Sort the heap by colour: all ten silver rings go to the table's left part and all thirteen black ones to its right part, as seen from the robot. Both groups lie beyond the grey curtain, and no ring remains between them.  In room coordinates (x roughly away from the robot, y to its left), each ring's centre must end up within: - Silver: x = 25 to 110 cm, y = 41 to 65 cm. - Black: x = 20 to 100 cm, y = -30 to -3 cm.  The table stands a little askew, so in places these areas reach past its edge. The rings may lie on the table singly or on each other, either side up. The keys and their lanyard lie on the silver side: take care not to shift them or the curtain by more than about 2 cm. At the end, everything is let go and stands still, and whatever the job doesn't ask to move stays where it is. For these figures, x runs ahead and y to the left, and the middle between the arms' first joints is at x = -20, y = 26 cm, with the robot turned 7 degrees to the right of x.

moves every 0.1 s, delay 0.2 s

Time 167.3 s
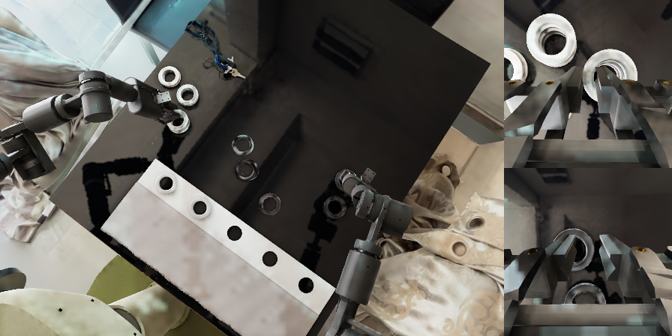C579 R581790299521593530581500442028e550707204 L445790350534593511530500405014e357738316

R470497505501490499500e505512491
R459498502501487499500e506514489
R448502496501486499500e507516486
R440506488500484499500e507516485
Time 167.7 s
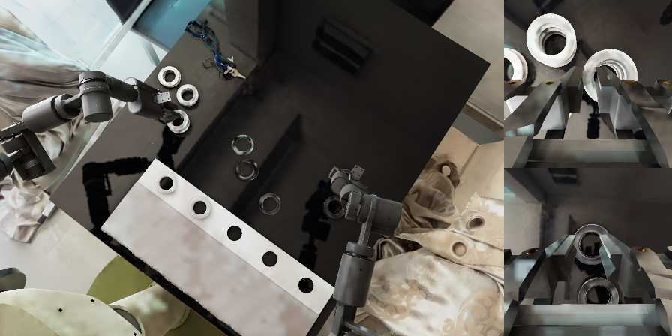C579 R571788302519592534587500451028e551710202 L445790350534593511530500405014e357738316

R435510480498483500500e506516485
R435512472497483501500e505515486
R439513468497484501500e505513486
R448512467497486501500e505511488
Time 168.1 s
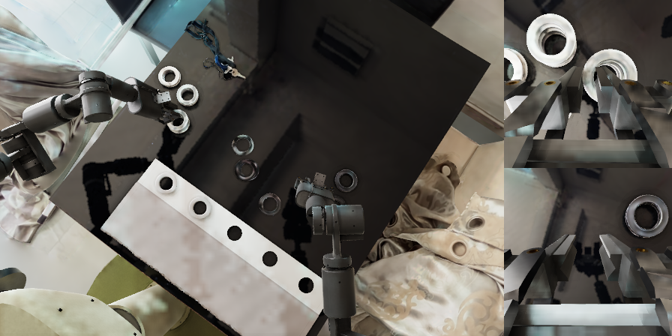C579 R546790296511592537596499473028e554717196 L445790350534593511530500405014e357738316

R460510472497489501500e503508491
R477506482498494501500e502505494
R491502493e501502497
R499501498
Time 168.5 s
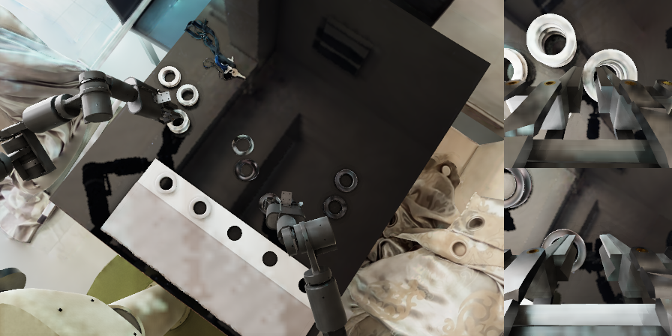C579 R526794284503594535600500491028e556721192 L445790350534593511530500405014e357738316

hold
R500500500
hold
hold
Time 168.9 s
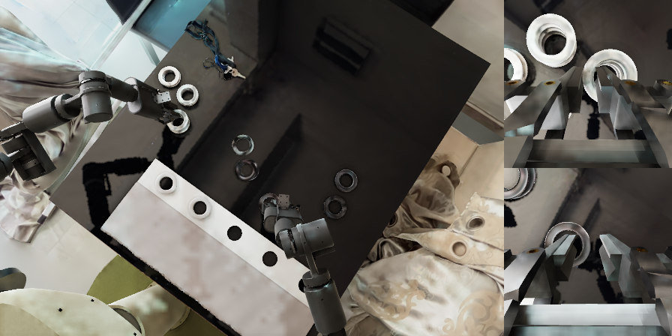C579 R525795282502594534600500492028e556721191 L445790350534593511530500405014e357738316

R499501502 L500501500
R499502503 L500502500
R499503503 L500503500
R499503504 L500503500
R499502504 L500502500
R499502503 L500502500
R499502502 L500502500
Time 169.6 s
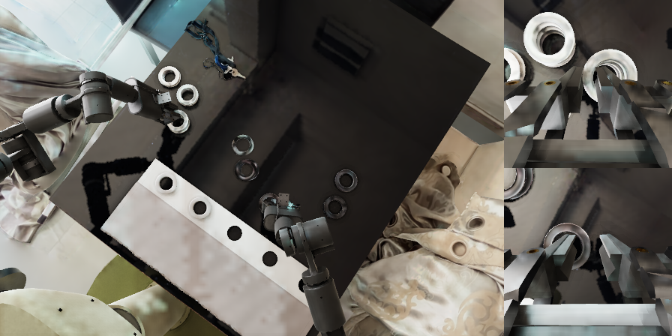C579 R525796283502594534600500492028e555722192 L446791350534593511530500405014e357739315

R499501502
R499501501 L500502500
R500502500 L500502500
R500503500 L500502500
